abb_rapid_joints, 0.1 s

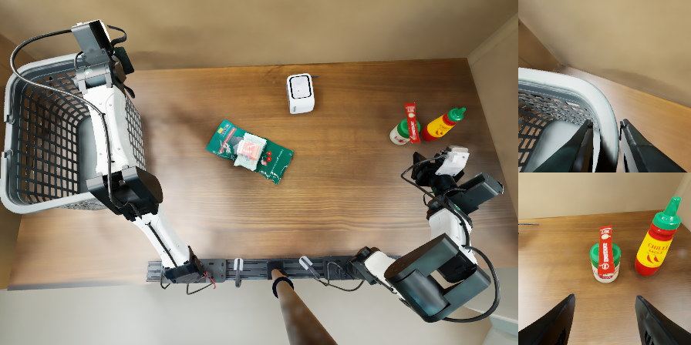R joints -52 80 35 9 -41 -23, 310 -461 151, 90 -7 -44, -8 -100 -1, 60. L joints 15 126 131 -43 -14 0, 572 454 284, 68 43 -59, 44 -89 -15, 23. Camera 43 34 905, 29 1 -96, -2 -100 -2
T_ROB_R: MoveAbsJ [-51.7,80.0,35.5,9.0,-41.4,-23.4], vmax, fine, tool0;
T_ROB_R: g_MoveTo 60.4;
T_ROB_L: MoveAbsJ [15.3,125.8,131.1,-42.9,-14.1,-0.1], vmax, fine, tool0;
T_ROB_L: g_MoveTo 23.3;

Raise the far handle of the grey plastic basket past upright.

T_ROB_R: g_MoveTo 60.3;
T_ROB_L: MoveAbsJ [15.3,125.5,130.0,-42.0,-14.0,-0.2], vmax, fine, tool0;
T_ROB_L: g_MoveTo 36.4;
